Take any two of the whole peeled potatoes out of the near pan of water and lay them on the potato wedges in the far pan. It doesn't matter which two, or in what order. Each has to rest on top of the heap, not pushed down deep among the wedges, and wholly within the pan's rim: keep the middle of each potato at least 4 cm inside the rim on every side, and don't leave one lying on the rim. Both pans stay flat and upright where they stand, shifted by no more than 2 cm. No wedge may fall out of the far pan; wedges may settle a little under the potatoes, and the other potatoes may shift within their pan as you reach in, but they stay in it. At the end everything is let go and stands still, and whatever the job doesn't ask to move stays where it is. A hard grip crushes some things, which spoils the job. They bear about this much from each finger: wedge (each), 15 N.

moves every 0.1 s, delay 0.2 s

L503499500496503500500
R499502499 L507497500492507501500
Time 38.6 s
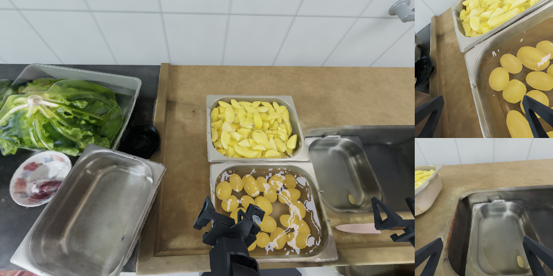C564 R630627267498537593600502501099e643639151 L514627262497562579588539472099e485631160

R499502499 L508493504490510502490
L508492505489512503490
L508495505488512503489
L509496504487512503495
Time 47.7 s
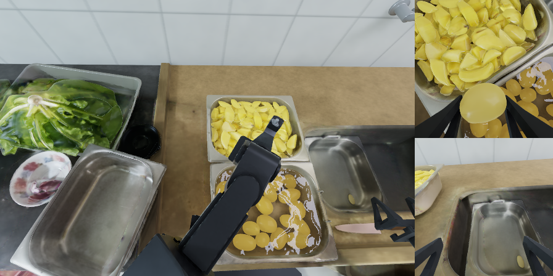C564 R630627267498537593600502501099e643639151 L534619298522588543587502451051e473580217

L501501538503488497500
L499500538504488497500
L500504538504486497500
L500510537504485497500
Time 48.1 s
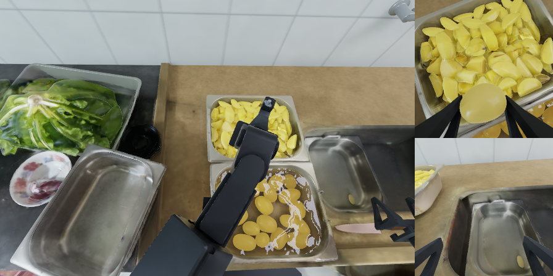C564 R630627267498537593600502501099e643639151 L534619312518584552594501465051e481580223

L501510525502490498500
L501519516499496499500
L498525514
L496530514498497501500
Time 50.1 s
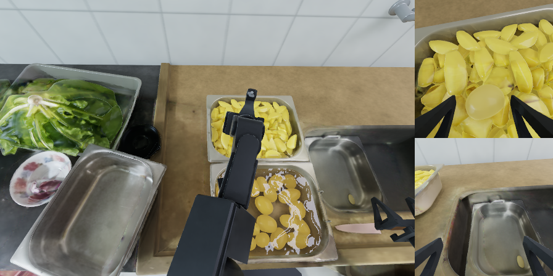C564 R630627267498537593600502501099e643639151 L532634328513580558598499480068e496583229

L504504498
L500502499
L498501500
L498501500
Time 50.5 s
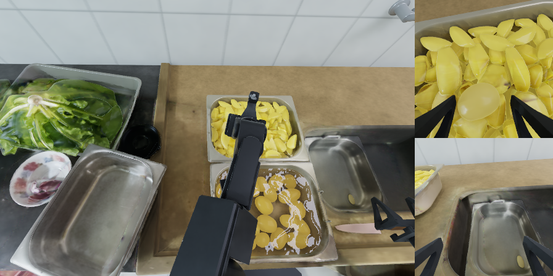C564 R630627267498537593600502501099e643639151 L534636327513581558598499479068e497584229

hold
hold
L498501500
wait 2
L498484496
L498467491
L505453477501503499500
L506451465500503500500
L510467461499505500500
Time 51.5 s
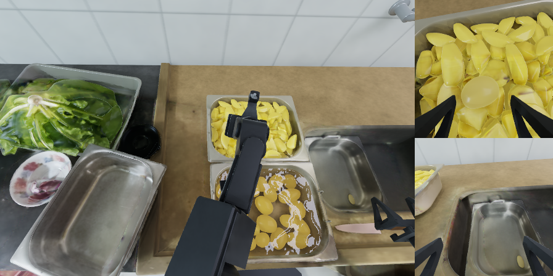C564 R630627267498537593600502501099e643639151 L533631324511583555598500481068e494584228

L516484461498506499500
L515495461496504500500
L509496473498503500500
L507496474499504501500e490507491
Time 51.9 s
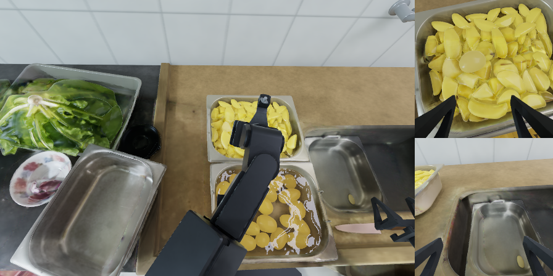C564 R630627267498537593600502501099e643639151 L536622308511586549598499478068e484585223

L506497467497503501500
L509499460495503500500
L507496473498503500500
L507495474499503500500
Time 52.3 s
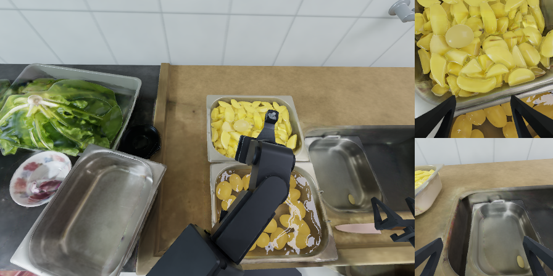C564 R630627267498537593600502501099e643639151 L538623296511589544597500476068e481588219

L506498467497502501500e489493497
L508500460495504501500e487490497
L506497472497504502500
L507490476499503501500
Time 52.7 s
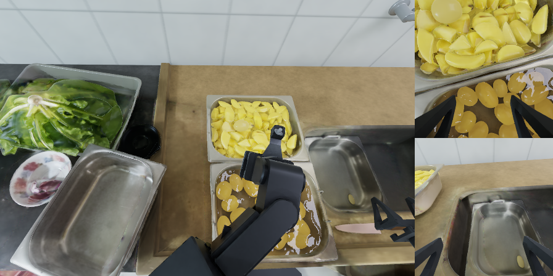C564 R630627267498537593600502501099e643639151 L540625285511591539597499475068e478588217

L507492469497503501500
L508495462496504501500e491484501
L506496474498503500500e492480504
L505499475499504502500
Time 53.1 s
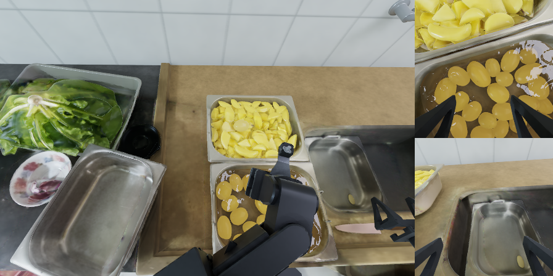C564 R630627267498537593600502501099e643639151 L544625271511594531596498474068e475586217

L506500472497503501500
L509506465495505502500e499491503
L507516480497503501500e501494504
L503520494
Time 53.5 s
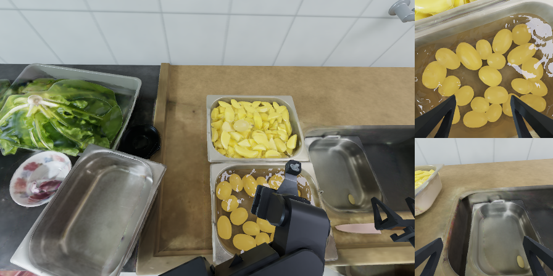C564 R630627267498537593600502501099e643639151 L546628261509596526596498471068e474583217

L501518503
L501516502
L501515500e502497503
L503511503e503493506
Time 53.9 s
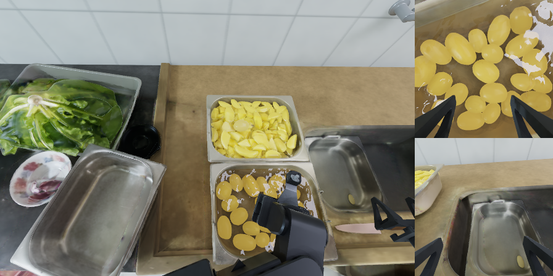C564 R630627267498537593600502501099e643639151 L546635260508596526595500469068e475583218

L502507505
L502503507
L504503504
L504505503
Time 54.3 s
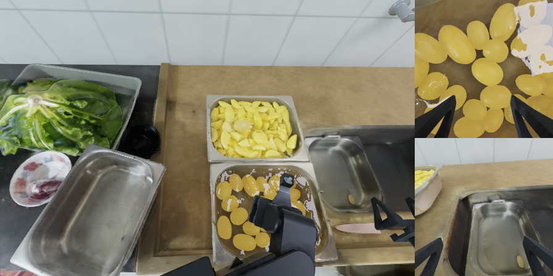C564 R630627267498537593600502501099e643639151 L546639260508596525595500469068e476584218

L504506502
L504508501
L504505499e503497503
L504501499e502495504
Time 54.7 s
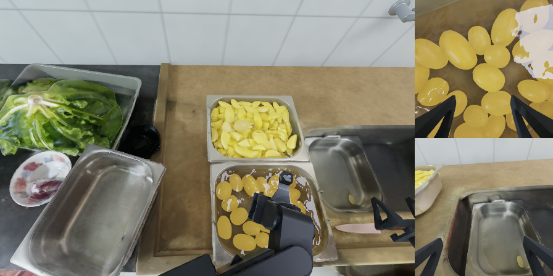C564 R630627267498537593600502501099e643639151 L547641262508596527595500469068e476584218

L503498501
L503493504
L503493504
L503495502
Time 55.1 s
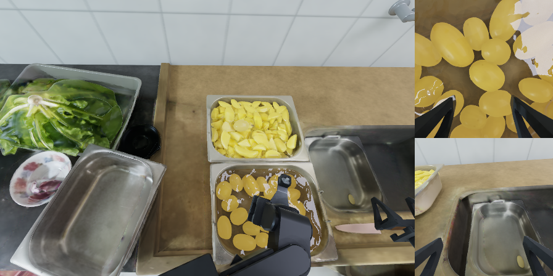C564 R630627267498537593600502501099e643639151 L547644260508597524595500469068e477585218

L503497502
L502498501
hold
hold
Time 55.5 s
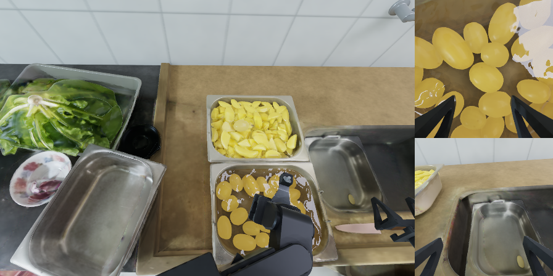C564 R630627267498537593600502501099e643639151 L548643261509596525595500469068e477584219

hold
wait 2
L501504499504497499500
L502507499508495497500
L504512495508495497500
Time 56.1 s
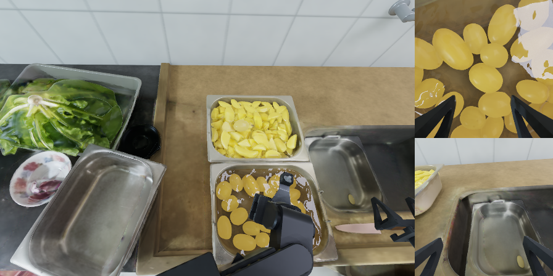C564 R630627267498537593600502501099e643639151 L547642262509596527595500470068e477585219

L506516490507496497500
L507517495504498498500
L507519497
L505521503
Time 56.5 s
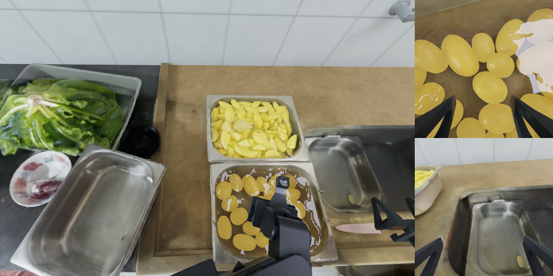C564 R630627267498537593600502501099e643639151 L548646263509591540598500478068e478590216

L500523506
L499525505
L500524504
L500520502
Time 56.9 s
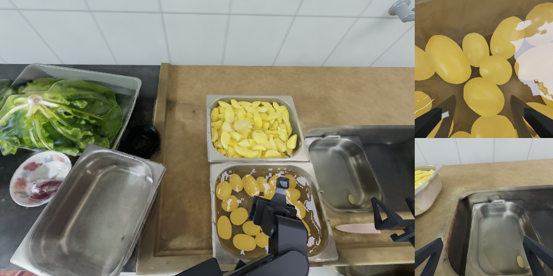C564 R630627267498537593600502501099e643639151 L550651265510591541597500477068e480593216

L500516500
L500511499
L500509498
L501507497499500500495
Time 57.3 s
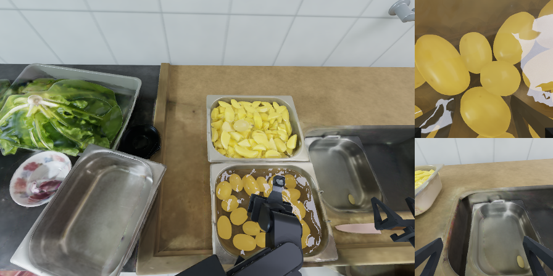C564 R630627267498537593600502501099e643639151 L550656267509591540597500477068e482596215

L500506497499500500495
L500505497499500500490
L499506497499500500490
L499505497499500500490
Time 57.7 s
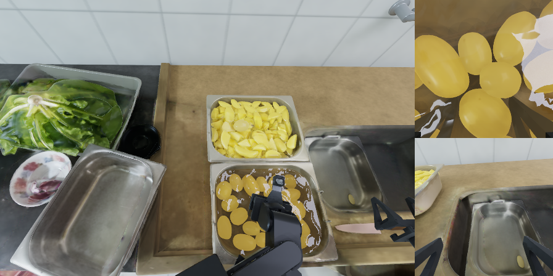C564 R630627267498537593600502501099e643639151 L550657267510591540597500477062e482596215

L499505497499500500490
L499505497499500500495
L499505497499500501495
L498494493499500501495
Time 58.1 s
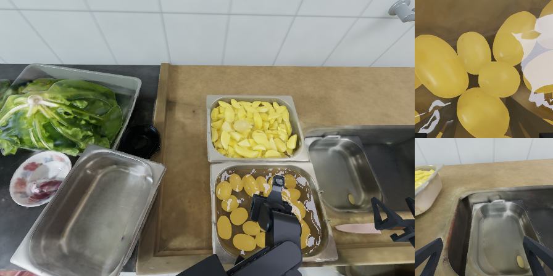C564 R630627267498537593600502501099e643639151 L550657267510591540597499477056e482596215

L497485489499500501505
L498474489e490492499
L501465491501503499500e489488501
L506453495502503497500
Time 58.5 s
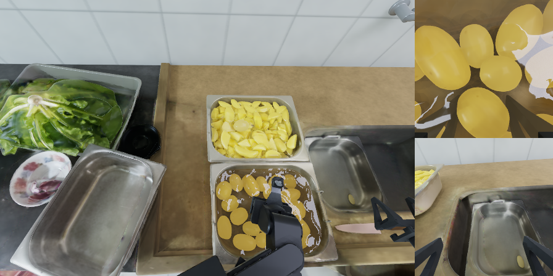C564 R630627267498537593600502501099e643639151 L548655265507592538598501480056e481595215

L508442500502503498500
L508438513507502498500
L506440523511501497500
L504452522510500497500
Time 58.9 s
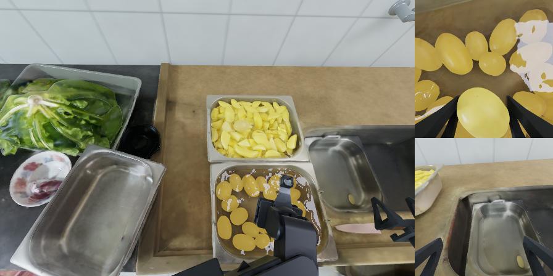C564 R630627267498537593600502501099e643639151 L550641264509592538598499479056e479590217

L504458521509500498500
L503471514506500499500
L501482508504500499500
L501491503
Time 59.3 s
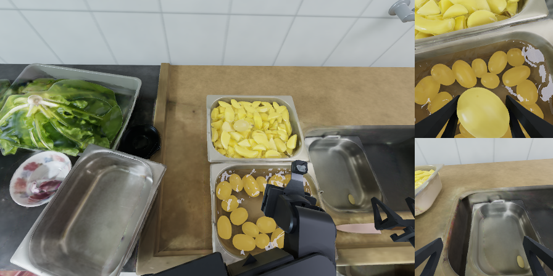C564 R630627267498537593600502501099e643639151 L551625271510588547598500479056e479582221

L501492502
L501492502
L501492502
L501493502
L501494501
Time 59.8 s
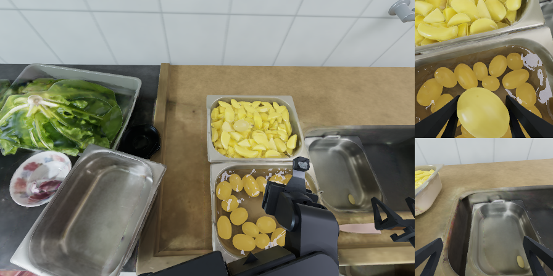C564 R630627267498537593600502501099e643639151 L551625272510588547598500479056e479581222

L500495501
L500497501
hold
hold
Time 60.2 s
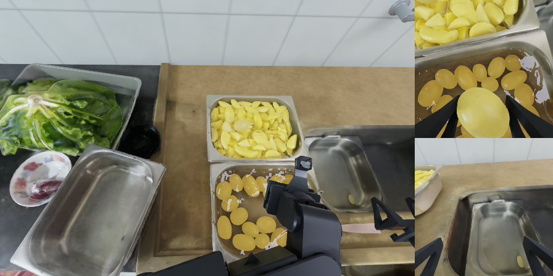C564 R630627267498537593600502501099e643639151 L551623272511587548598499479056e479580222

hold
L503499514
L506498528502500499500
L506498539502498499500
L507499539501497500500
L506500539501497500500
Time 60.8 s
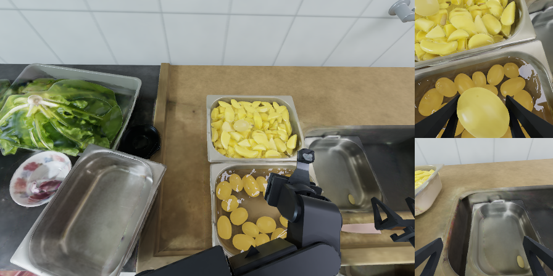C564 R630627267498537593600502501099e643639151 L553621280513585551597499477056e481580224

L507500539
L505501539501497500500
L505500539501497500500e521501509
L506500538501498500500e523501509
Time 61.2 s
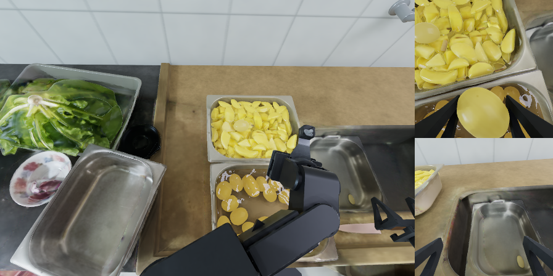C564 R630627267498537593600502501099e643639151 L556620294512584553598500478056e488579228

L506501539501497499500
L504502537501497500500
L504504538501497500500
L505508538
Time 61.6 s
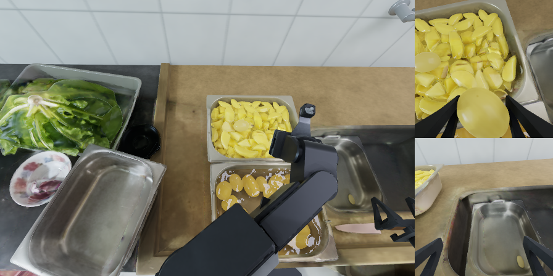C564 R630627267498537593600502501099e643639151 L559619307513582556598500478056e496578231

L504512536500497500500
L500521526499497500500
L496527516498497500500
L495530509498497500500
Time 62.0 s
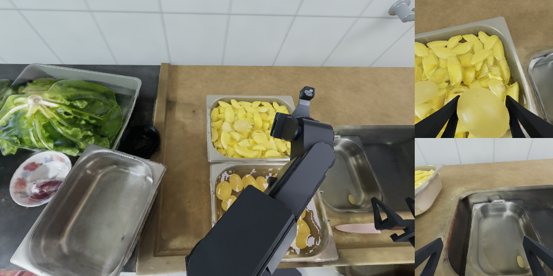C564 R630627267498537593600502501099e643639151 L562621320513580558598500478056e505576235

L497525505498498500500
L501525500497499500500
L501522498
L501520497
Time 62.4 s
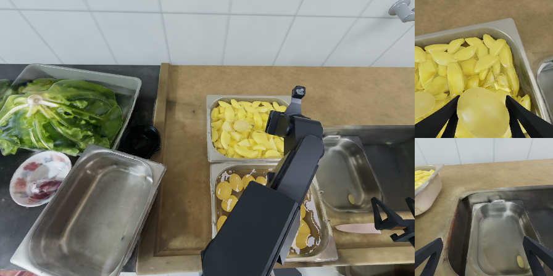C564 R630627267498537593600502501099e643639151 L561627326512580559598500480056e511576236

L500517497
L501516497
L502516497
L502517496
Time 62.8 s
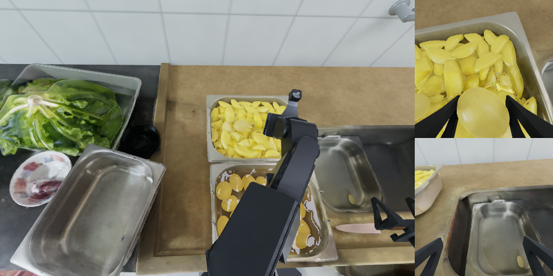C564 R630627267498537593600502501099e643639151 L561630326512580559598500480056e512577235

L502518495
L501516495
L502512496498500500519
L502510496498500500519
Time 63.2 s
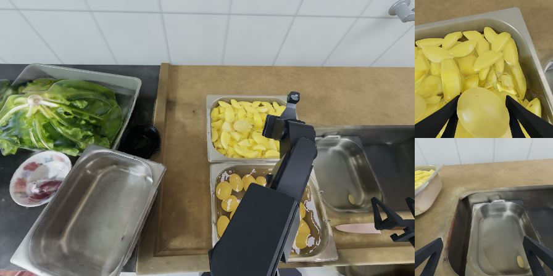C564 R630627267498537593600502501099e643639151 L561633326512580559598500480056e513578235

L502509496498500500514e503508498
L502509496
L502510496
L501509496
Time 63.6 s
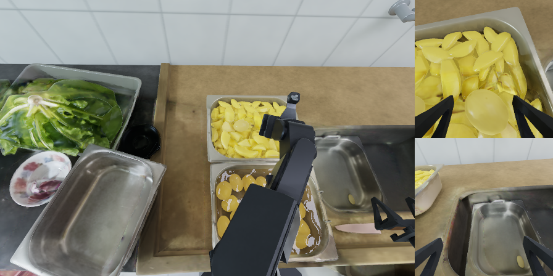C564 R630627267498537593600502501099e643639151 L561633326512580559598500480074e513579235

L499505498
L500503499
L500502499
hold
